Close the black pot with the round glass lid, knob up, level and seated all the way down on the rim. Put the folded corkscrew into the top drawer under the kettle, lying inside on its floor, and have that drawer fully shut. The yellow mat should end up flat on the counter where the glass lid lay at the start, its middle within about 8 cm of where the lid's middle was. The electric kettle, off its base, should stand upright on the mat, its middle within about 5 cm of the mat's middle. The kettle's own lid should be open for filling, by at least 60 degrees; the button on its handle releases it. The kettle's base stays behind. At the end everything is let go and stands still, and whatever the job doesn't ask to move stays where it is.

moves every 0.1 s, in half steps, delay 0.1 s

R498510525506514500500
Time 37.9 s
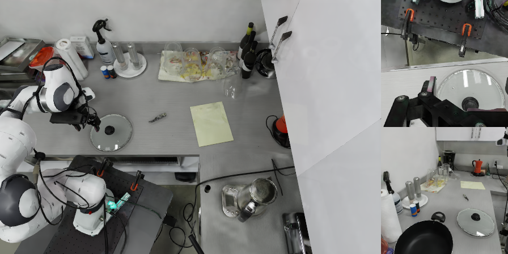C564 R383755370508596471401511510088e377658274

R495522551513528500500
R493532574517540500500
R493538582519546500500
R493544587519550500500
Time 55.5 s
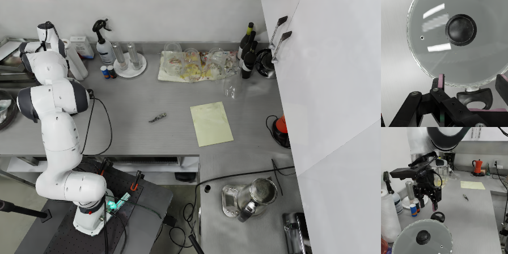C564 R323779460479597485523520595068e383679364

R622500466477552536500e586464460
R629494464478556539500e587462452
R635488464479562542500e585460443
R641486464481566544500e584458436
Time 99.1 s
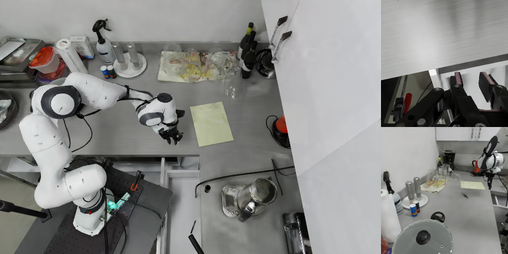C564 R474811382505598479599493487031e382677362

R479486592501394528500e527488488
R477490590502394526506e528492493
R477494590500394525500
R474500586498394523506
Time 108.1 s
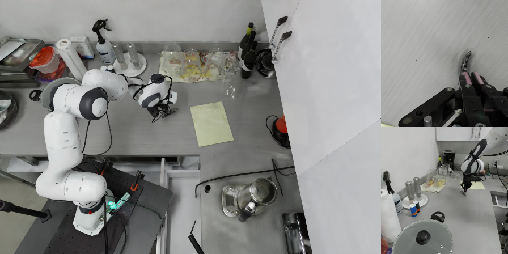C564 R460823436500600503442498581004e400683366

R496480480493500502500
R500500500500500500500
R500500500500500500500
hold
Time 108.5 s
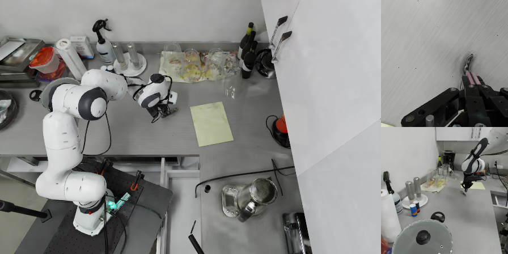C564 R459822434500600501441499581000e400682365

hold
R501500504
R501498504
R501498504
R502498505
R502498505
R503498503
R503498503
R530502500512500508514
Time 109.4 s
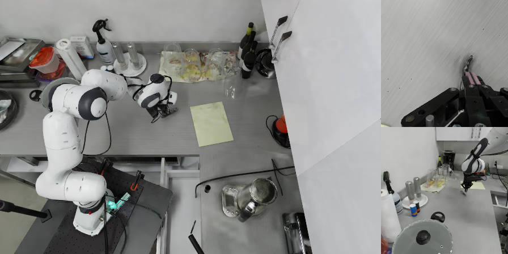C564 R459823434500600501441499581000e401682365

R554506496524500517507
R579508491534500524513
R593508488540500531500
R594508490542500531514
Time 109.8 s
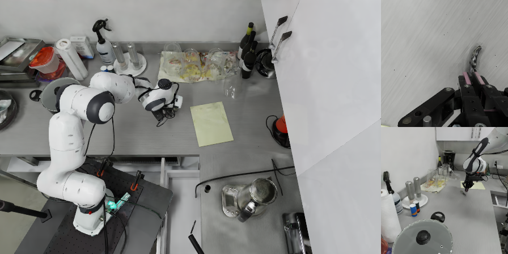C564 R464824434494599509442489581009e407682364

R587508498544498532507
R577514503542498531513
R575520509541496533507
R549526513530496523506
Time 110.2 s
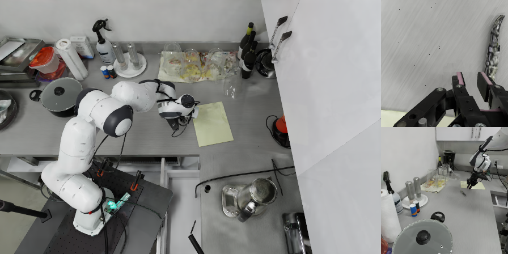C564 R480822429479593531447462576027e425684355

R526528517520498515500
R503526522510498508500
R486522527506498506500
R485520524504498506500
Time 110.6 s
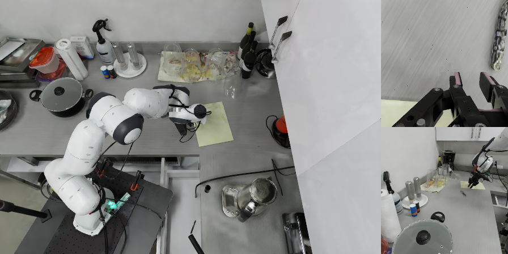C564 R487823429473588540449452572030e433688352

R490518516502498505500
R495518507
R502516501
R505508498
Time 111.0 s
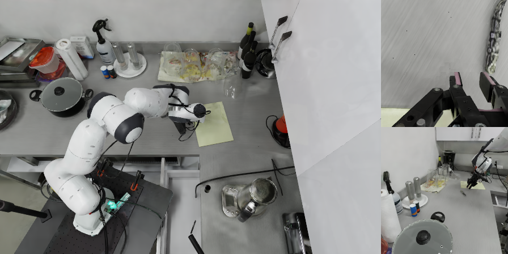C564 R485825432471587541450450571030e433690353

R503502497
hold
R498496499
R498496499
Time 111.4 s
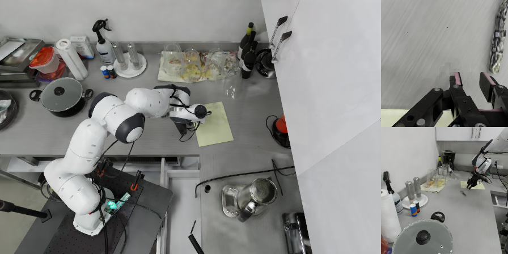C564 R485826432470586541450450570030e434691354

R496496499
R499496497
R499496497
R499496497
R499496497
R499496497
R499496497
R499496497
R496496499
R496498499
R497498497
R497500497
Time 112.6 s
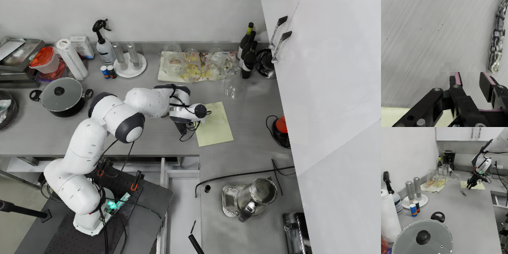C564 R486826432471587541450450570030e433691354

R497500497
R497500497
hold
hold
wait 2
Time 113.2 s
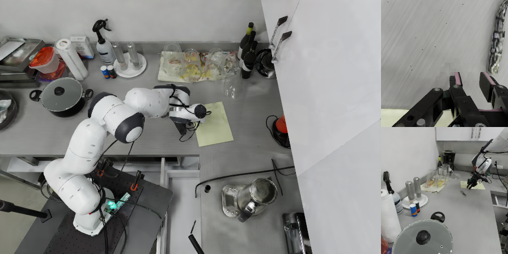C564 R485826431470587540450450570030e433690355

hold
R486492523489500490500
R470484545477500481500
R458478566465500473507
R449472580459500467507
R452472583457500464509
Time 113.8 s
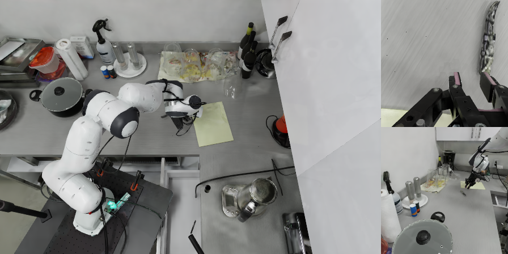C564 R480823436475592531447460575034e426689358

R461474582458502462500
R471478579460502463507
R476482576459502465500
R494496555469500474500
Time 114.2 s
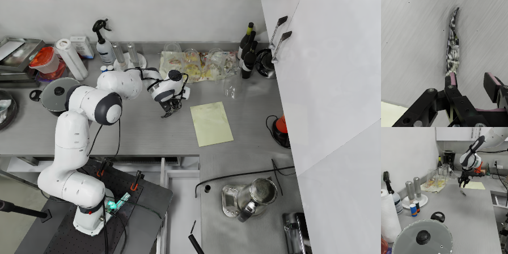C564 R470817448490599511443485580043e411688366

R510510537481500483500
R525520519489500488500
R531522509493500491500
R527518507494498494500
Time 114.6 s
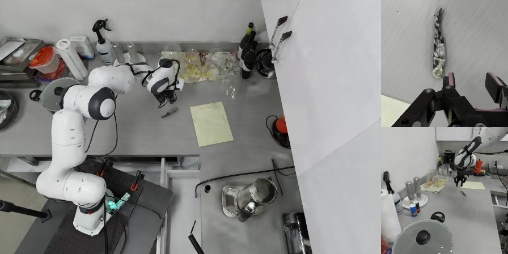C564 R467816453497600503443496582045e405691370

R517512512496498494500
R511510517
R506506515
R503504510
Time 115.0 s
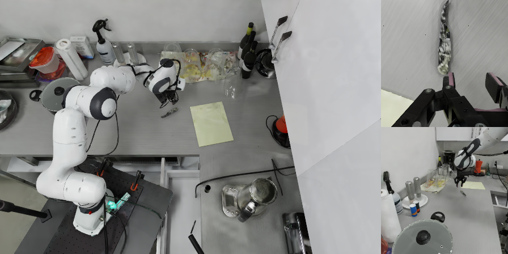C564 R470817453500600500442499582045e405693371

R501500504
hold
R499496497
R499496496
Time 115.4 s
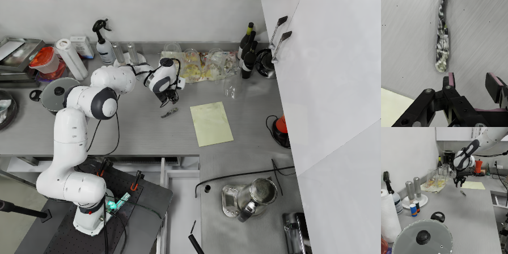C564 R470818454500600500442500581045e406694372

R498496495
R497496497
R497496497
R494496498
R494496498
R496496499
R496496499
R496498499
R497498497
R497498497
R497500497
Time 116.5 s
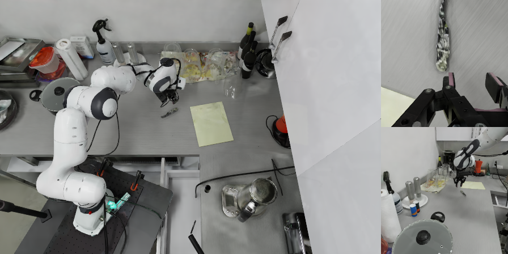C564 R471817454500600500442500582045e406694372

R497500497
R497500497
hold
hold
hold
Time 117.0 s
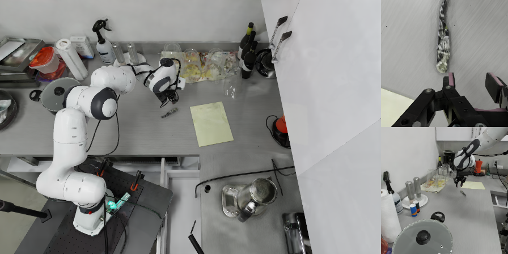C564 R470817454500600500442500582045e406694372

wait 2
R503518484
R504534465
R506550453500502500494
R508558448503502499494
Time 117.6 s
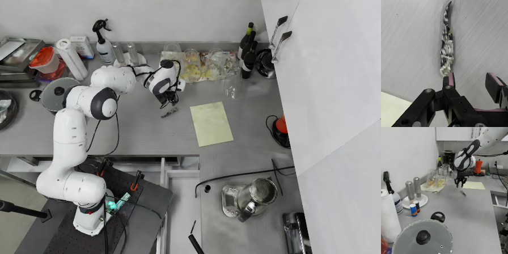C564 R470820451500600499443501582044e406693372

R507556460504502499493
R507552475
R505544491
R508542503506502500500
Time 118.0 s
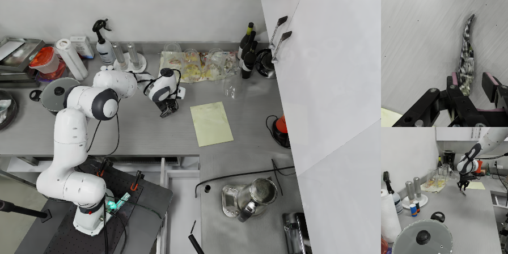C564 R470827443500600498443502582036e406694372

R509532510
R511526512
R513520513
R514516513
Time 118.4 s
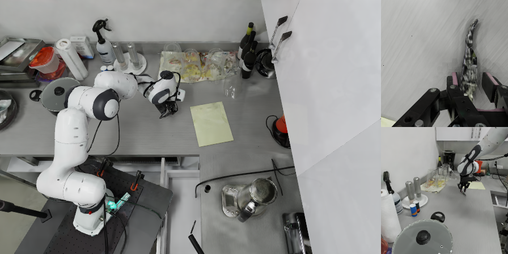C564 R469830442500600498444501583036e407694372

R514516513
R514516513
R513514511
R511512510
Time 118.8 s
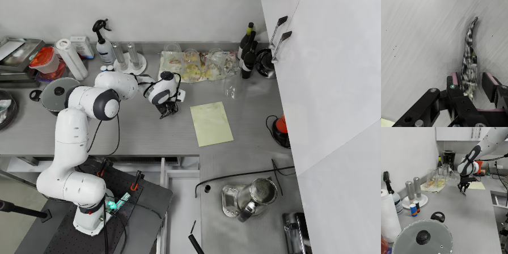C564 R470831443500600500444500583036e407695372

R507506509
R504502508
R502498505
hold
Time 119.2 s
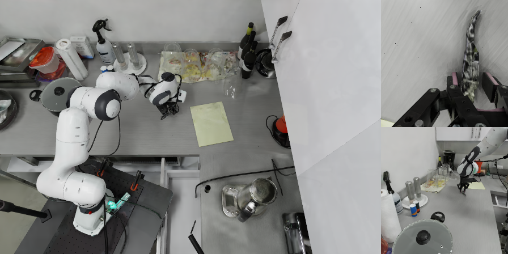C564 R471832444500600501444500583036e408696373

hold
hold
R498500495
R497500497
R497500497
R497500497
R497500497
R497500497
R497500497
R497500497
R497500497
R497500497
R497500497
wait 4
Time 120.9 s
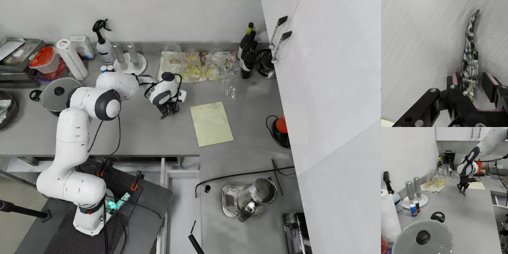C564 R471832444500600500444500583036e408697373

hold
R500500500
R500502500
R500504500
R500506500
R500508500
R500508500
R501510503
R501510503
R501510503
R501512504
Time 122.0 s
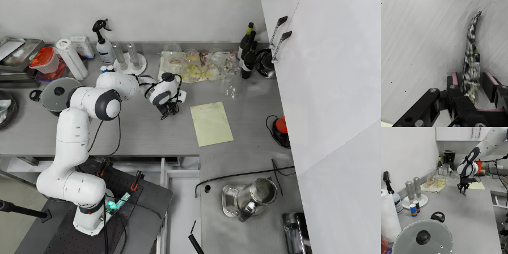C564 R471833443500600500444500583036e408697373

R500500500
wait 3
R500500500500500500494
R500498500500500500494
R500498500500500500492
R498496499
hold
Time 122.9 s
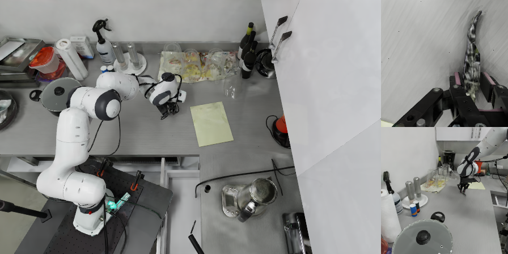C564 R471833443500600500444500583029e408697373

hold
R498498499500500500494
R498498499500500500494
hold
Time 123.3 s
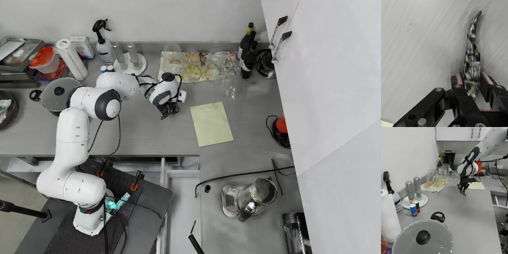C564 R471833443500600500444500583024e408697373

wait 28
R502498501
hold
R502496501
R502496501
R500494500
R500494500
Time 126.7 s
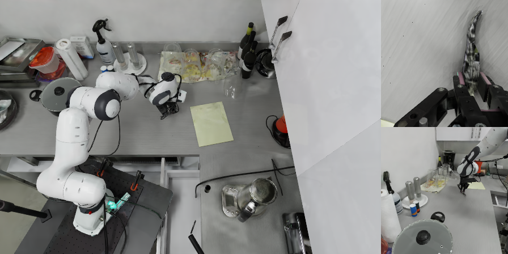C564 R471832443500600500444500583022e407696373

R501496498
hold
hold
hold
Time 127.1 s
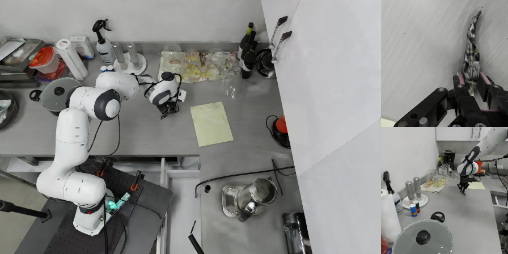C564 R471831444500600501444500583022e407696372

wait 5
R499462489
R498424480
R498394457496518499500
R494374437494536498500
R492394419492558497500
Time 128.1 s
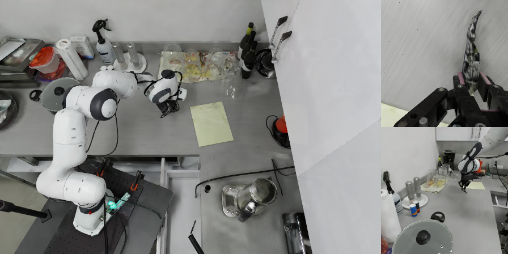C564 R472823441501600500447501585022e405690370

R488422411493574495500
R489456409492584493500
R492480413490588492500
R497490418491588490500
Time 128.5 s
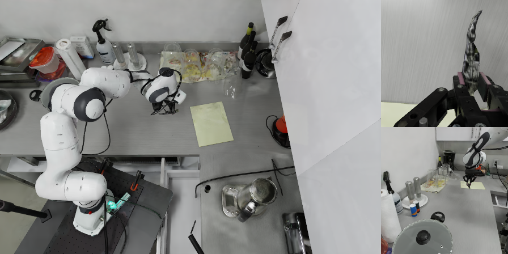C564 R473811428502600496481504598022e400680363

R498492425491590490500
R501490430493590491500
R502486433493590489500
R503484437495590490500
